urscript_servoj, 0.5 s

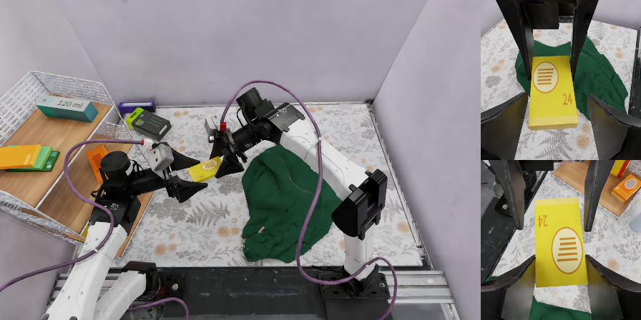R joints 40 114 117 -57 -62 -49, 260 92 290, -35 85 -39, 93 37 -1, 49. L joints -6 51 42 0 63 7, 236 132 297, 37 -93 -7, -93 -37 1, 70. Camera -121 7 903, 55 2 -84, 0 -100 -3
servoj([0.6942, 1.9819, 2.0458, -0.9928, -1.0810, -0.8528]) # right
rq_move(120) # right
servoj([-0.0982, 0.8839, 0.7349, 0.0008, 1.0984, 0.1163]) # left
rq_move(61) # left

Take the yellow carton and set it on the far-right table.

servoj([0.5606, 1.8269, 1.8115, -0.8895, -1.0728, -0.8179]) # right
rq_move(239) # right
servoj([-0.0266, 0.7400, 0.8305, -0.2080, 0.9395, 0.0805]) # left
rq_move(18) # left
